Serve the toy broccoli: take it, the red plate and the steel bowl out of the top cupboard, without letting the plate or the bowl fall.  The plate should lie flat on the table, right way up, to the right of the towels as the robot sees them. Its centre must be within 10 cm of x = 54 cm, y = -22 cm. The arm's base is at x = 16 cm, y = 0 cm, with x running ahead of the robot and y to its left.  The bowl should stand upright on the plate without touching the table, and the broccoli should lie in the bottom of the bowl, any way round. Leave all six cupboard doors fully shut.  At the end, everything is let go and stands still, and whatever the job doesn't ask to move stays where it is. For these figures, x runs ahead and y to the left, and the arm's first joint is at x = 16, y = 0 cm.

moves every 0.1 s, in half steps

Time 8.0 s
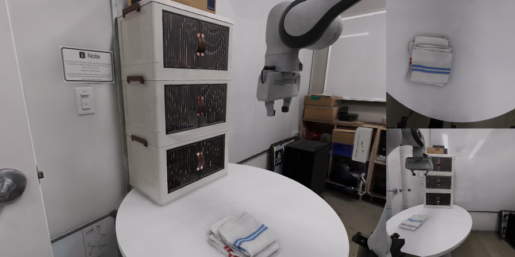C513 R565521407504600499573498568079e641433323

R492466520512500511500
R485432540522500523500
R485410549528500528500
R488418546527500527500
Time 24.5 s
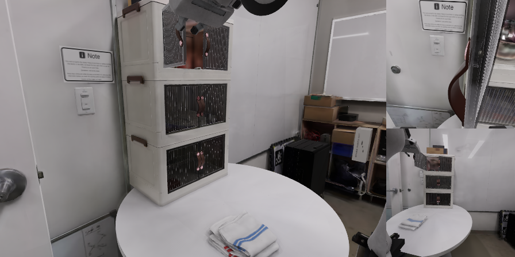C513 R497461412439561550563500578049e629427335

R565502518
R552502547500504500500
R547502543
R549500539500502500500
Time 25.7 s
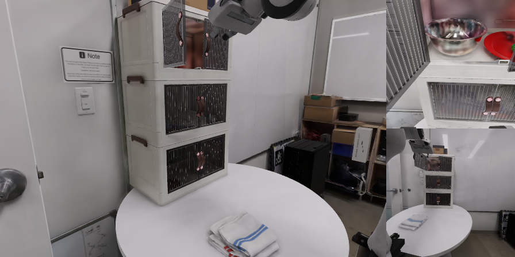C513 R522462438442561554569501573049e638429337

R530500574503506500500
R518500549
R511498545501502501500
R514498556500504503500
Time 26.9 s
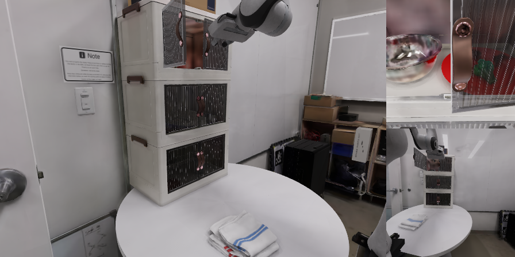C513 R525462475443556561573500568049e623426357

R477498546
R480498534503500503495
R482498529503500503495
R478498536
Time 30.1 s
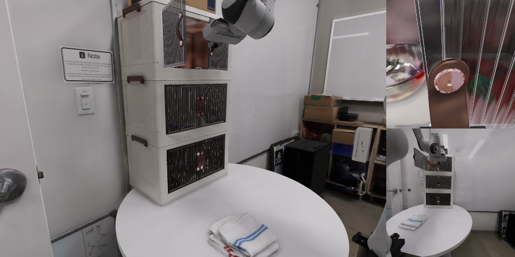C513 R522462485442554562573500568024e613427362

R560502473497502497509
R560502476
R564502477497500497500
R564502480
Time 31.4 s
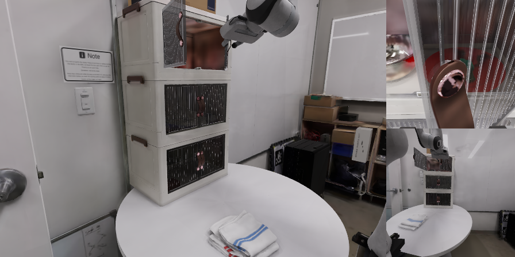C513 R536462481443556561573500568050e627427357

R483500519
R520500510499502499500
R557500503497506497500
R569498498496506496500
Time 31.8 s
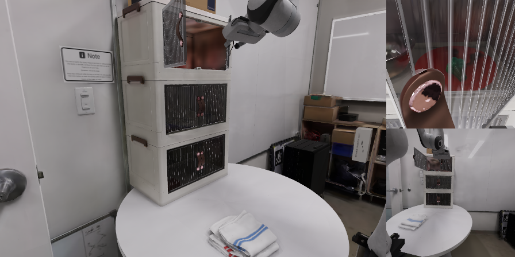C513 R542462483446557562575500566050e628427357

R565498497496508496500
R559502500496508496500
R558502501497508497500
R563500505497508497500
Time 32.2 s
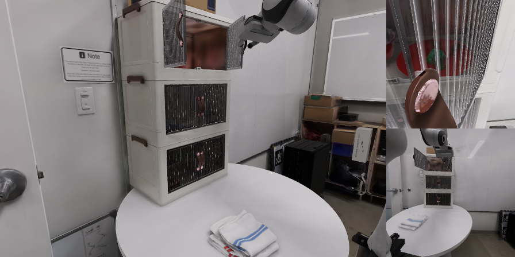C513 R555462484450559563579500562050e634427353

R561500510497508497500
R556502513497508497500
R556500516497506500500
R558500523499506499500
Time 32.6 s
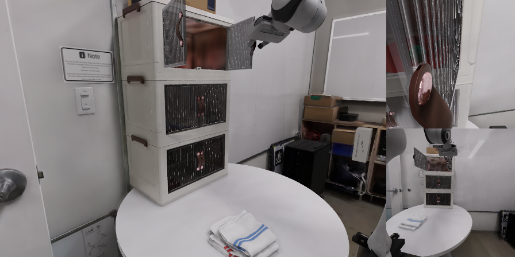C513 R567462488455561565582500557050e636428351

R555500526499506499500
R550498529499508499500
R548498536500508500500
R548502536500508500500
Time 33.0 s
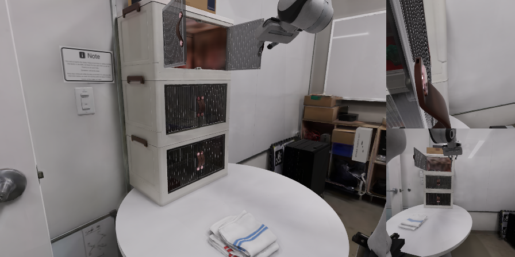C513 R580462495460561568586500551050e638428350

R540500498
R532500462
R510500436500496500500
R484500431500494500500
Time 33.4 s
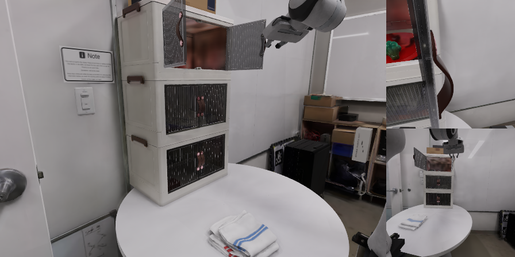C513 R583462487458561567585500553050e642429346

R467502453
R466502463501498501500
R463500461501496501500
R445498447503494503500
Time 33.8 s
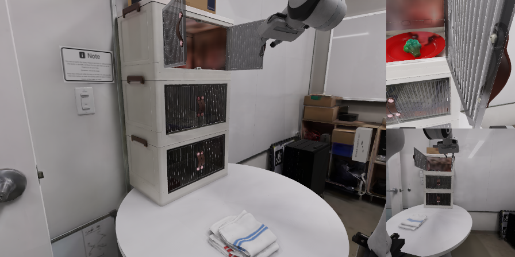C513 R574461478455560566583500556050e643430341

R445500456501496501500
R446500462503496500500
R439498463503496500500
R440498468501496501500
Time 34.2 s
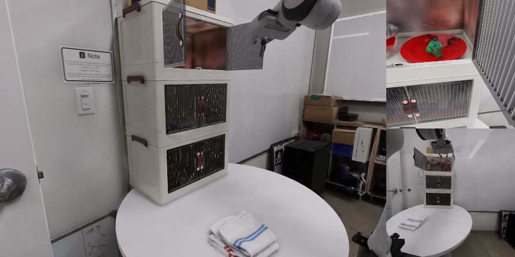C513 R560461469452559565581500559050e641429338

R438502470500498503500
R441500476500498503500
R436502488500500503500
R435504498499502504500
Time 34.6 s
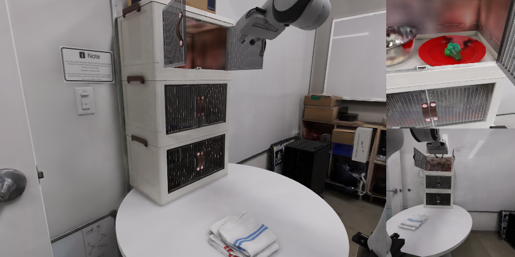C513 R549461465450558565580502560050e637428339

R439502504
R440504516497502506500
R443504527495506509500
R438506533495506509500
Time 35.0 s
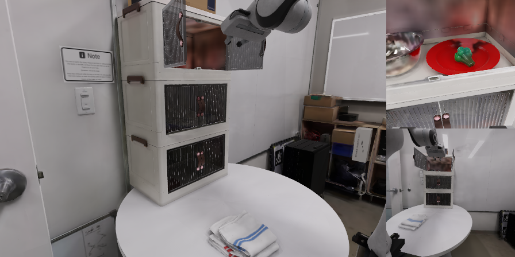C513 R536463468449557564581507558050e628426345

R435508533493504507500
R441506535492504509500
R438506538492504509500
R437510540492502509496
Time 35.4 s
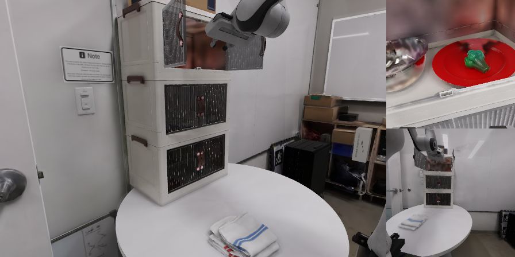C513 R524465475448558563583515554049e618426354

R438510538492500509500
R444510535492498509500
R463506523496498504500
R471504520496498504500
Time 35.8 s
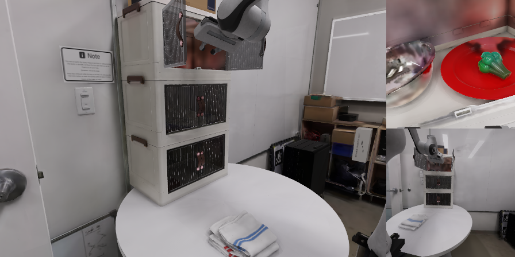C513 R514467481445558560581522554044e608428362

R474502517496500504500
R470506518496498504500
R472506516
R482504511497498503500
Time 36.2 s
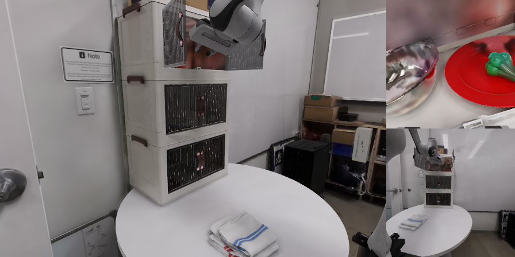C513 R509468484443558559581525554044e604429364

R485500508
R485502508497498503500
R485502508
R486502509
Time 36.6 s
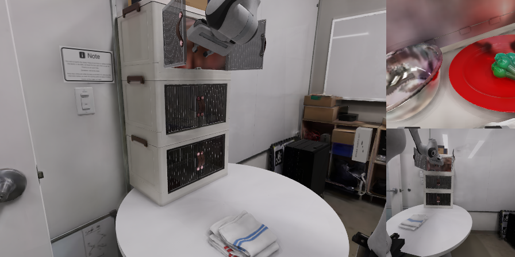C513 R506468486442557558580527554044e601430366

R488502511499500501500
R492502506
R496500502
hold
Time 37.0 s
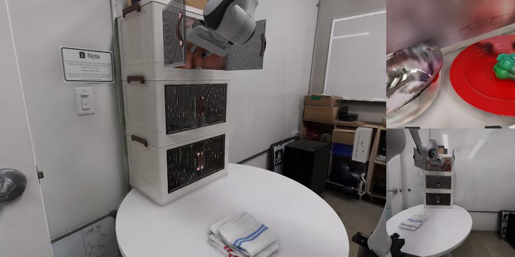C513 R505469487441557557580528554044e598431368

hold
R478506521490504508500
R460512542484508515500
R446516556484508515500
R447516555484508515500
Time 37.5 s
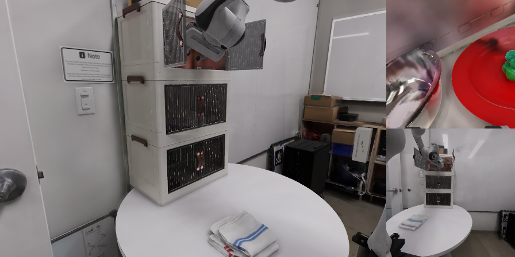C513 R497472495439558554579542545044e591436375

R451510551484508515500
R456508549485506513500
R454510545489504509500
R456508536495502506500
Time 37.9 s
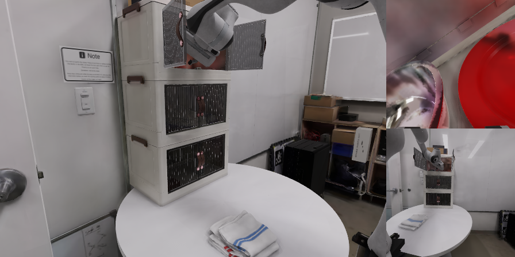C513 R489474503437558551577551539044e584442382

R460504532
R478504518
R482504514
R484504512
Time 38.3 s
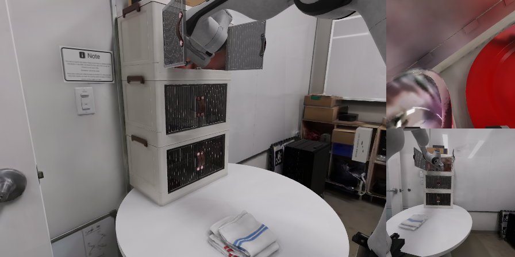C513 R484475507436557551577551538044e580447386

R478508515
R484508515
R489502509
R493504507
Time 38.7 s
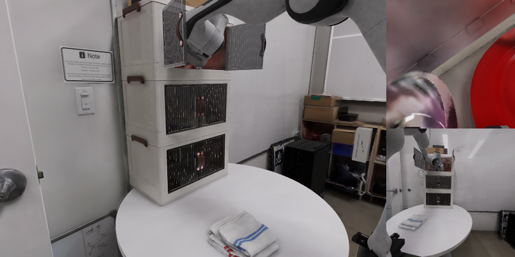C513 R481476509436557551577552538044e577450388

R493510507
R493516507
R492512506
R494506503500502500460
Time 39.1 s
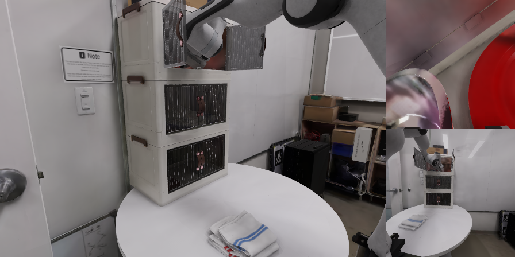C513 R480478510436558551577551538037e576452389

R497500503500502500460
R499498501500502500470
R499500499500500500492
R499504499500500500492
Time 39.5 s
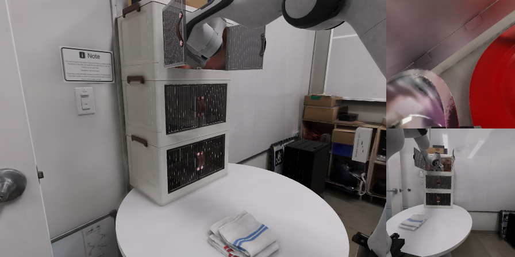C513 R480478510436557552577552537008e576452389

R499504499500500500492
hold
hold
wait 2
R514482496512498505492
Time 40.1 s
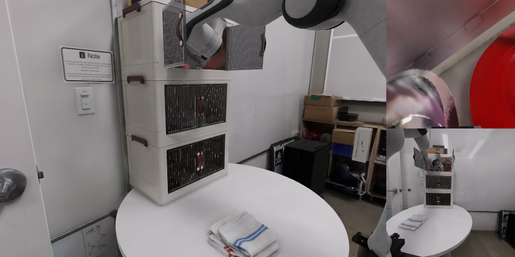C513 R480478510436556552577552538008e577451389

R528460493525496512492
R543446491528496517492
R545444489525494517492
R546456488519496517492
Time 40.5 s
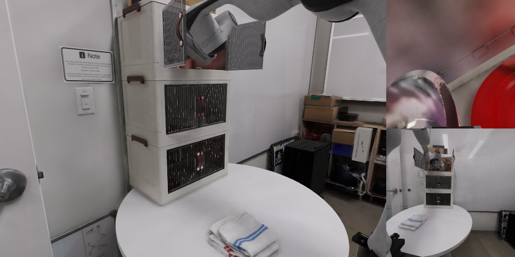C513 R488469509430540559570551549008e584445387

R549466485512500516492
R554478479503502511492
R557480476498504511492
R558480475495504509492
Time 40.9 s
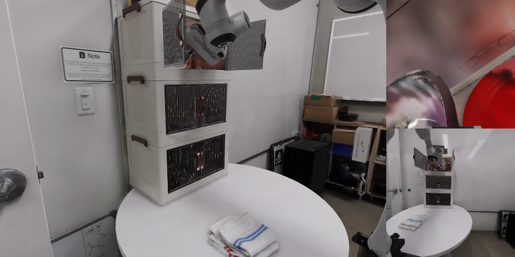C513 R498466505428533561567557548008e593439384

R557474473496504507492
R554470473494502503492
R554472470494502500492
R554474470493502496492
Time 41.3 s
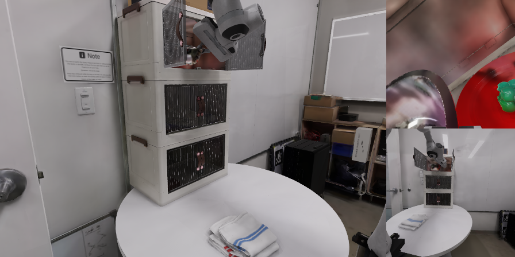C513 R509462499429535561567559545008e599433375

R554474468494502495492
R555476463492502490492
R558478460492502490492
R557484455491502489492
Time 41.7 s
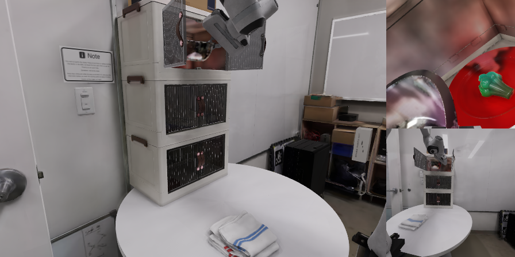C513 R521459491433544560572557540008e607428363

R557490452491502489492
R554494452492502488492
R553500454492502488492
R554506452489502488492
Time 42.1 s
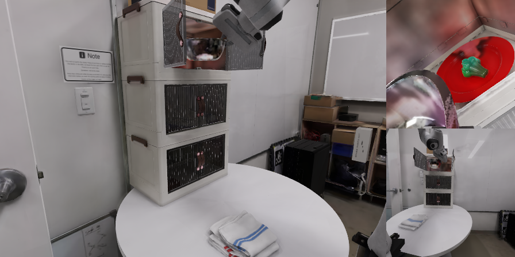C513 R531460482437552557577553536008e612426353

R557510452491504486492
R537500468494502492492
R531512472494502492492
R534528471491500486492
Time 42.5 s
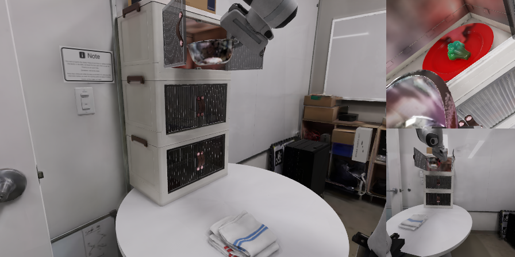C513 R539465475442560554581548533008e616426344

R551538462489502482492
R541540470491500486492
R528552487492498490492
R523562499492498490492
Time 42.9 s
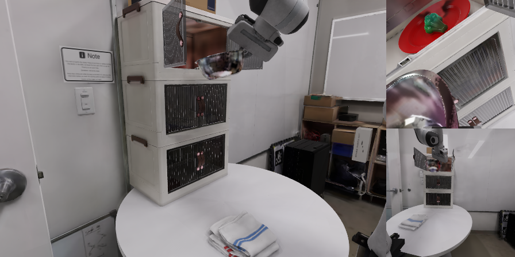C513 R546477470448570549585542530008e617426340

R519558503494498492492
R514556505495496493492
R513562509494496495492
R508540510
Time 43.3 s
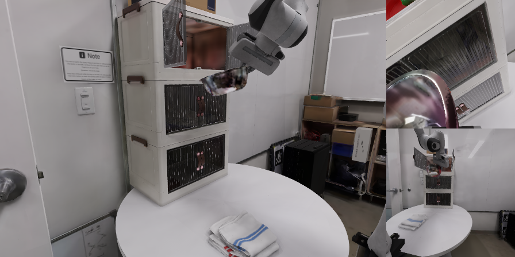C513 R550491470451575544587539530008e616426345

R506536508497498497492
R507546507496496496492
R513568509493496493492
R509540511496498496492
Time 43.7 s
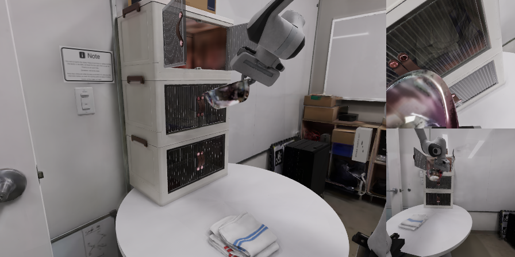C513 R552504472453580539588537530008e614426351

R506534508497498497492
R509544508496496496492
R515568511493496493492
R508542512
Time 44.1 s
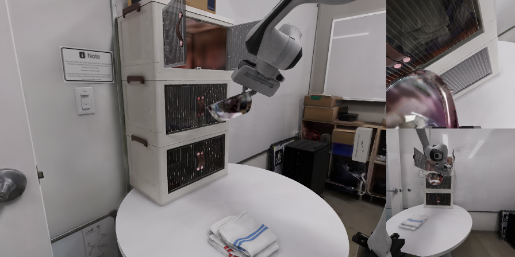C513 R554514472456583534589535531008e613427357

R505532513499498499492
R511542515499496499492
R519566520496494496492
R511538518
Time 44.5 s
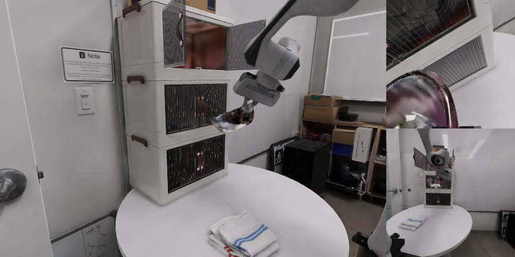C513 R557526474457585530588533533008e610428364

R508526521500498500492
R515536525500496500492
R526562531497496500492
R515536525
